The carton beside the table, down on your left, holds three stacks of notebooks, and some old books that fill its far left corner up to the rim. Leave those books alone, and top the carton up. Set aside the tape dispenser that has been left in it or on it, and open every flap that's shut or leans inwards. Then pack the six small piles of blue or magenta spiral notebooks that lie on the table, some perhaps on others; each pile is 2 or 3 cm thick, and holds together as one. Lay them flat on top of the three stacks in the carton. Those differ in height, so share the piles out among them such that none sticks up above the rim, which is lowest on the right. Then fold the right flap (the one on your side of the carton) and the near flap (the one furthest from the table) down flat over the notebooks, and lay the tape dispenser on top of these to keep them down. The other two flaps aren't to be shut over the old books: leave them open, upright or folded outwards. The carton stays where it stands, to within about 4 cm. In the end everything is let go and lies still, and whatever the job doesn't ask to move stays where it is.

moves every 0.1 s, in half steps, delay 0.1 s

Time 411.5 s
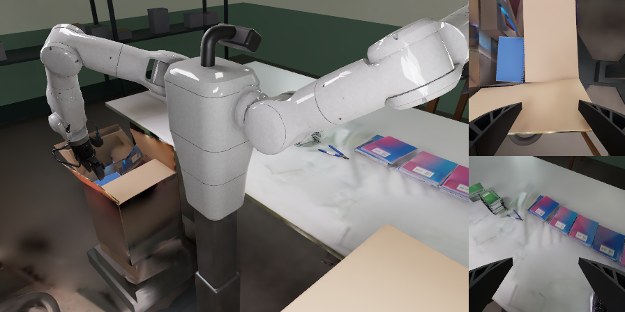C531 R638584472516581557596500472089e569539385 L366693535511598516575503434090e387561492

L466470444505498495500
L481510472
L501528494
L499526496
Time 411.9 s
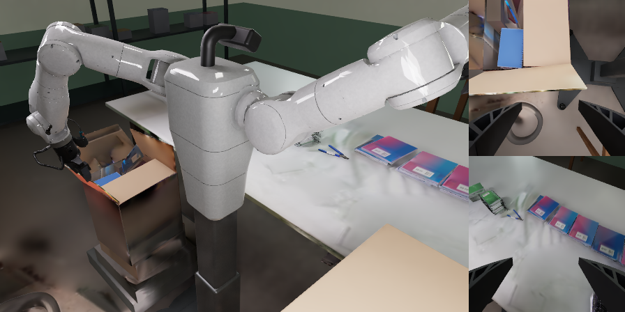C531 R638584472516581557596500472089e569539385 L360687523515597519576501435090e389558485

L502526501
L505528505
L505530505
L503530505
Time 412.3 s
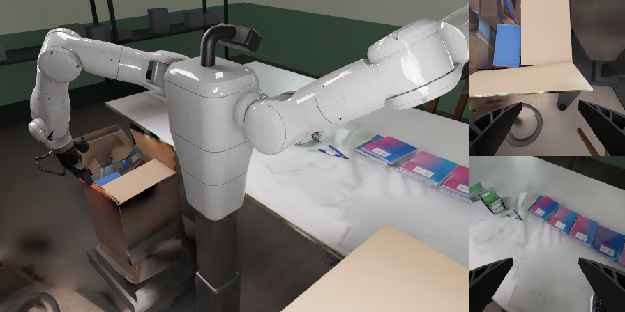C531 R638584472516581557596500472089e569539385 L360692523515597519576501435090e388562485

L503526505
L511518512
L515510519
L520506522
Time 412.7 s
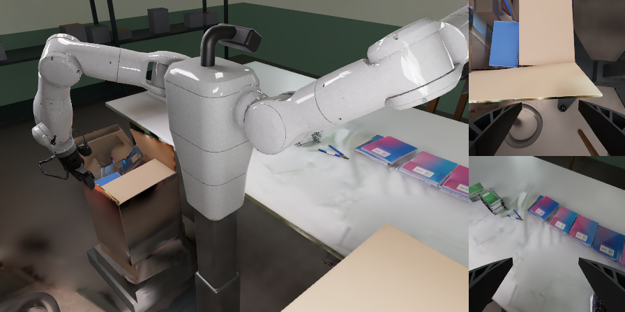C531 R638584472516581557596500472089e569539385 L361697524515597519576501435090e387565486

L521502526
L521500526
L521498528498500500500
L519498526
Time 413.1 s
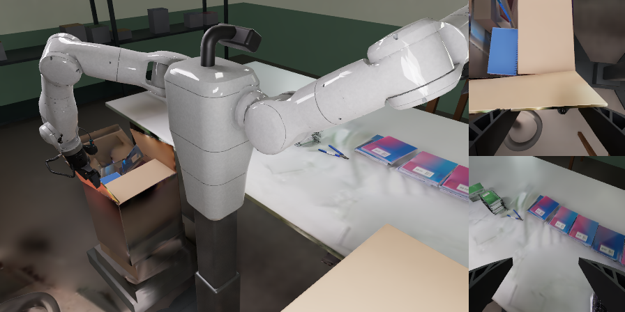C531 R638584472516581557596500472089e569539385 L365697528515597519576501435090e386566488

L521500528
L520504524499502502500
L521504526
L521502526
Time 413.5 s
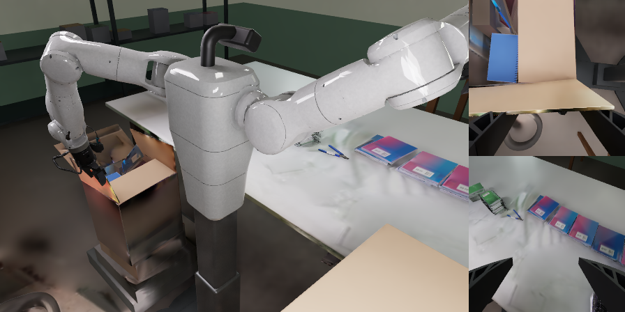C531 R638584472516581557596500472089e569539385 L369698534514598517576501435090e386565491

L518502524498500500500
L518508522
L520512524498502500500
L520514524499500502500
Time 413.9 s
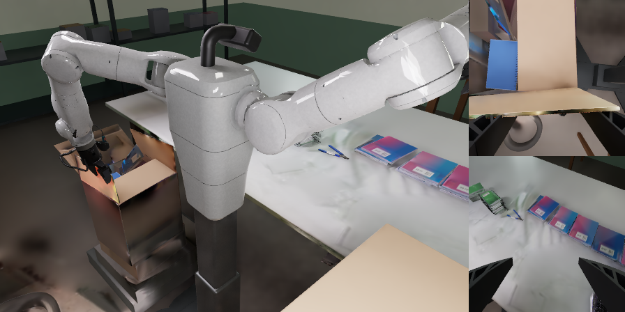C531 R638584472516581557596500472089e569539385 L371699537513598516576501435090e386565493

L523514525
L522512523498502500500
L520516522
L518518524498502500500
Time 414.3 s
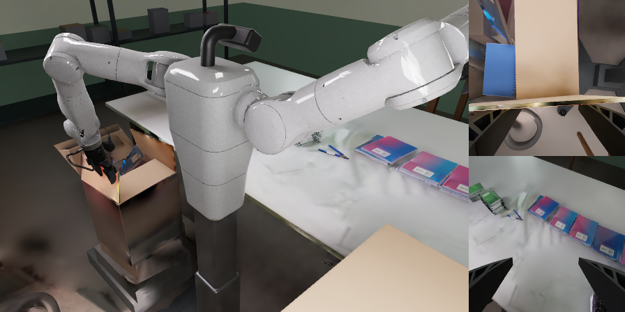C531 R638584472516581557596500472089e569539385 L375702541511598514576501435090e385568497

L517520520
L515522519499500502500
L514522517
L514522517496500501500
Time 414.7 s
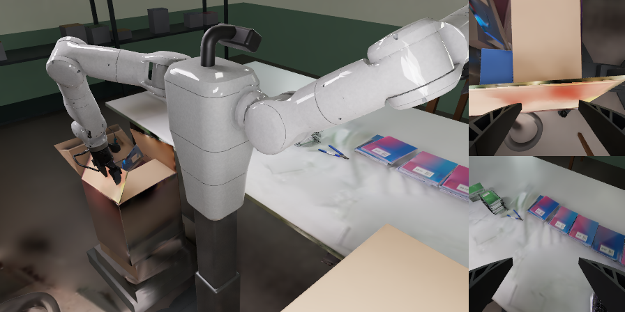C531 R638584472516581557596500472089e569539385 L378706545510599513576501435090e385571500

L512524514
L512526516499500502500
L511528512497500503500
L512526514
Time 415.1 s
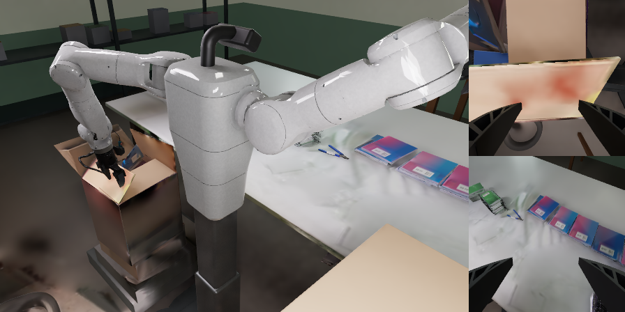C531 R638584472516581557596500472089e569539385 L379710547508599511576501435090e384575503

L509526512498500500500
L506528509497500503500
L508528508
L508528508499500502500
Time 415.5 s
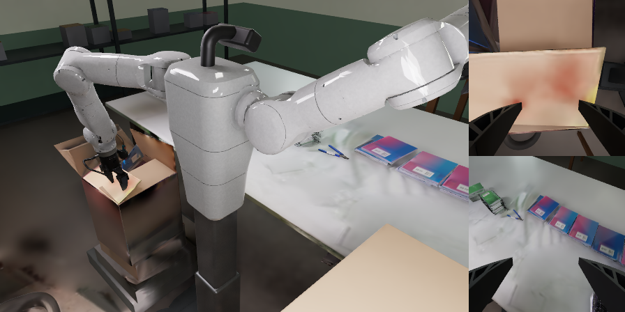C531 R638584472516581557596500472089e569539385 L381716549507599508576500435090e385579507

L506524507
L514474515500506500500
L521426520500510498500
L542416535501524498500
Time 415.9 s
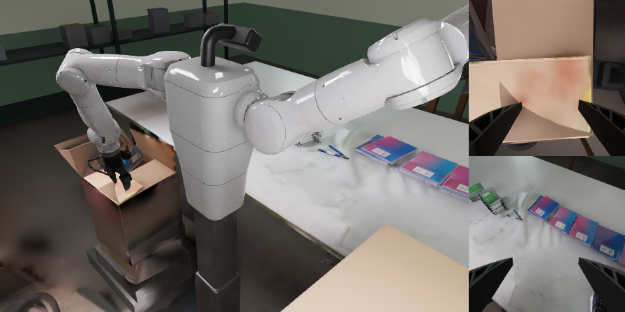C531 R638584472516581557596500472089e569539385 L384715552507600507575500433090e385580510

L555428546502534500500
L570434557501538498500
L574434558501538498500
L575434556501538498500
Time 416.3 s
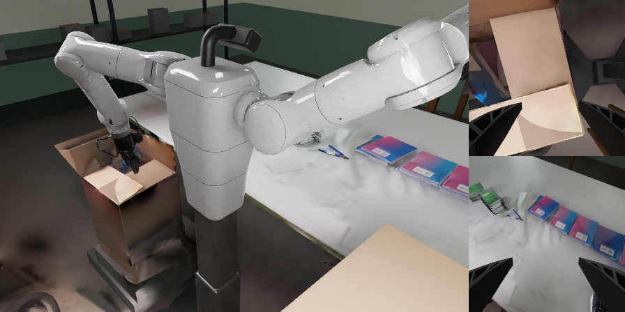C531 R638584472516581557596500472089e569539385 L396700562510599507558500418090e386569512

L577434553503538495500
L578434551503538495500
L580434548501538496500
L585434545501538496500
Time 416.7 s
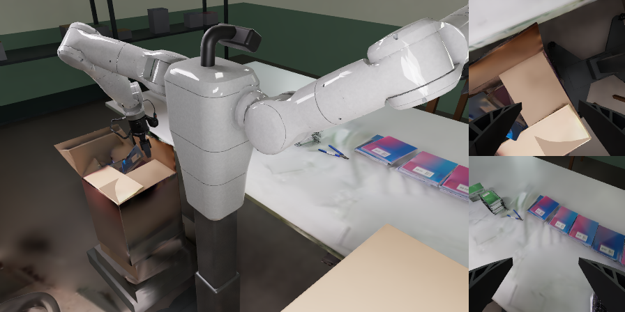C531 R638584472516581557596500472089e569539385 L410689571514599505537500407090e388564516

L587434543503538495500
L588434540503538495500
L589434542503538495500
L554460526501524498500
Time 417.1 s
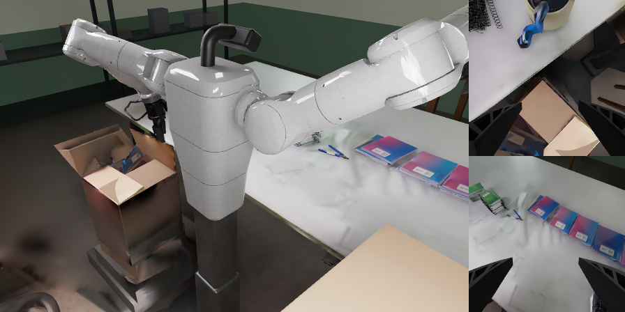C531 R638584472516581557596500472089e569539385 L429673581519598501507499400090e390563521

L519488510502508500500
hold
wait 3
L512500505500506500500e505502513
L551502523500524500500e517512545
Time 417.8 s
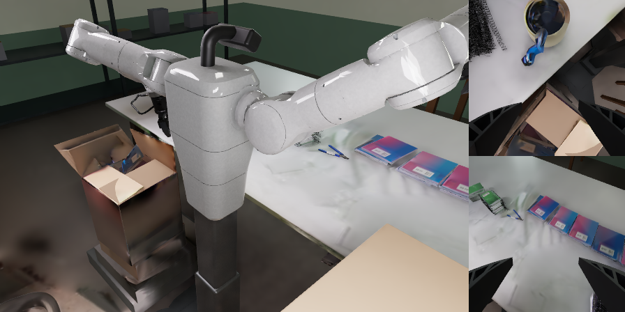C531 R638584472516581557596500472089e569539385 L434670583520598500500500400090e391563523

L599504536500540498500e532526581
L632510534499548494500e544538596
L629514522496544493500e546540586
L591512509496530493500e535532557
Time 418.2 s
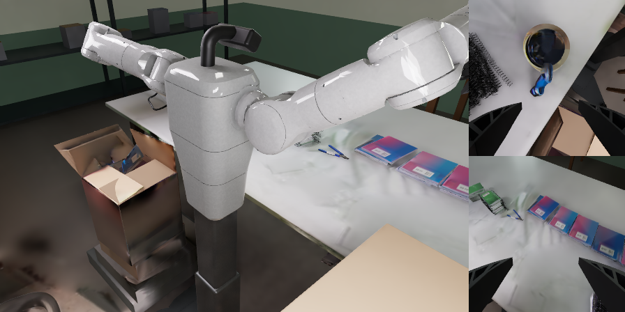C531 R638584472516581557596500472089e569539385 L453671589521598494473500404090e397567537

L540506503499512496500e516514523
L506502501
hold
hold
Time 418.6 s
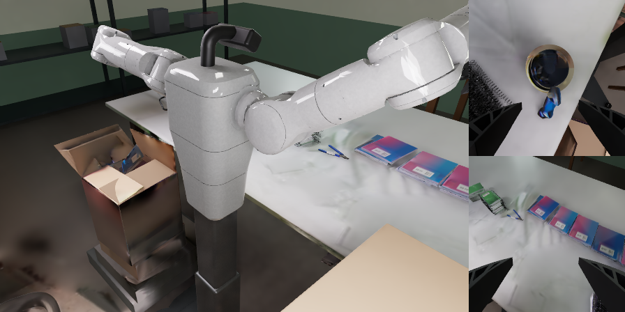C531 R638584472516581557596500472089e569539385 L462672590523597491465500406090e400571543

hold
L501510504500500500482
L501522504500498500482
L499526502500496500490
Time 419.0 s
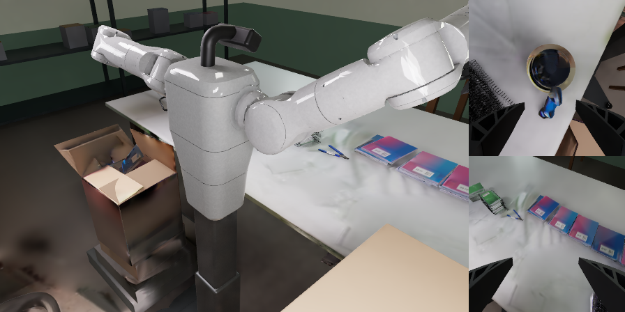C531 R638584472516581557596500472089e569539385 L462673590523597492465500406082e400571543

L500526498
L500528498
L500526498
L500526498
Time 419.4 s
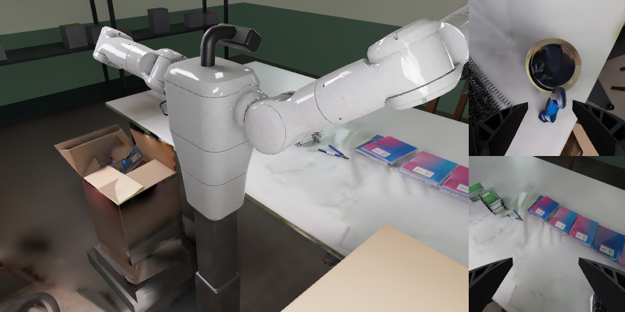C531 R638584472516581557596500472089e569539385 L462678591523597493466501406073e402572545

L500528498
L501526496
L500526498
L500528498
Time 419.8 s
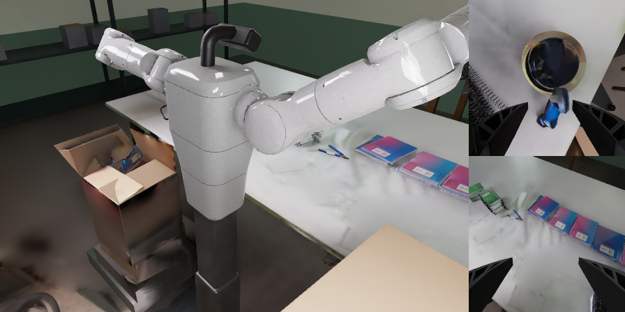C531 R638584472516581557596500472089e569539385 L461683591523597493466501406072e403574546

L500520498498500500460
L501508496498500500460
L501502498498500500460
L500502498500500500460
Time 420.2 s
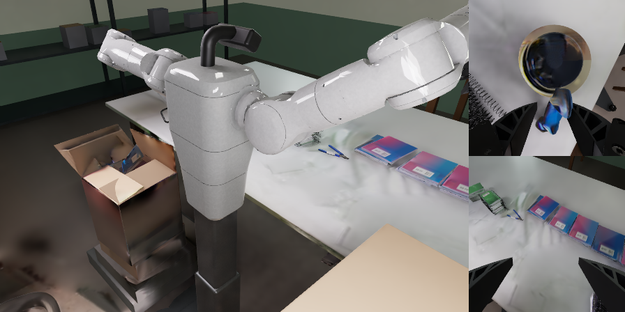C531 R638584472516581557596500472089e569539385 L461686591523597492466500406046e404575548

L500502500500500500460
L500500498500500500460
L500480498
L500458498
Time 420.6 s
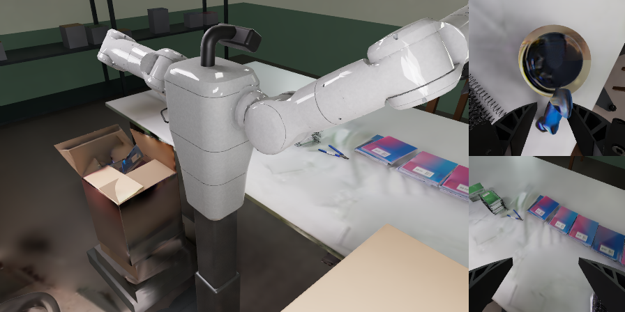C531 R638584472516581557596500472089e569539385 L461686590522597492466500406046e403575547

L495440503
L484434504501496498490
L453434495502490500490
L431434486502484500490
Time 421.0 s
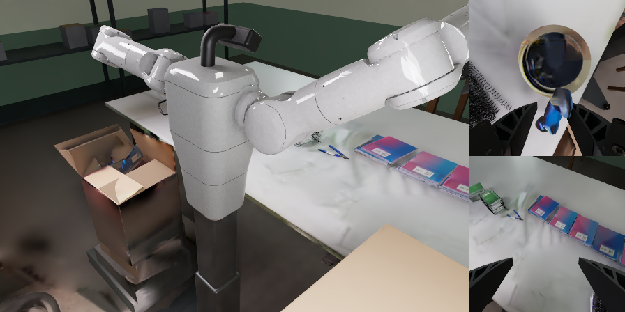C531 R638584472516581557596500472089e569539385 L459676589523597491468499405046e400571543

L451460491502488500490
L482486500
L502496500
L502496501
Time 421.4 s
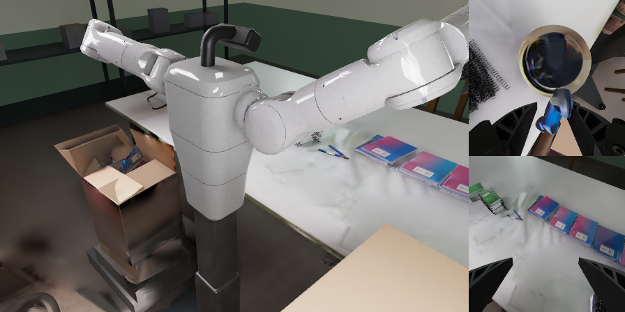C531 R638584472516581557596500472089e569539385 L451670587523597493474499404046e396565535

L502496501
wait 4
L485498508502496501490e496498493
L443492526507484504490e485494473
L379488544514466507490e472494445
L320488546519450510490e461498415
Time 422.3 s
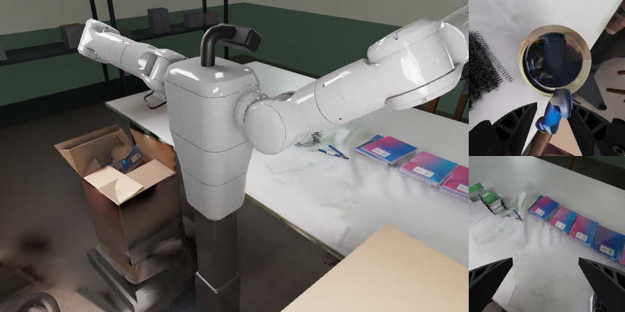C531 R638584472516581557596500472089e569539385 L444668590522597498481503402046e394565531

L281496522518438508490e457512389
L263516482515428504490e458532370
L269548431510422500490e466554360
L304588381504422493490e480574359
